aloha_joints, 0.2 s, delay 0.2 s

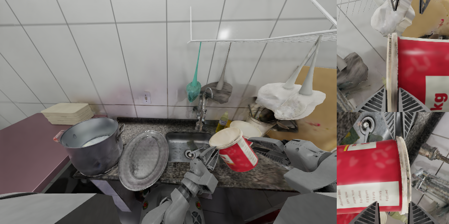R joints -155 -7 78 -163 -37 31 25, 154 -344 434, 82 12 -57, 44 52 74, 40. L joints 100 10 38 -107 54 -21 10, 200 -220 334, 68 -72 15, -48 -59 -65, 14. Base. Camera -111 26 774, 84 0 -54, 0 -100 -1
[1.753, 0.183, 0.656, -1.865, 0.946, -0.366, 0.176, 0.12, -2.709, -0.129, 1.362, -2.843, -0.647, 0.546, 0.437, 0.33, 0.000, 0.000, 0.000]

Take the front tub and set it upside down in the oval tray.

[1.822, 0.266, 0.595, -1.852, 0.739, -0.507, 0.216, 0.00, -2.686, -0.102, 1.360, -2.842, -0.646, 0.574, 0.438, 0.35, 0.000, 0.000, -0.001]
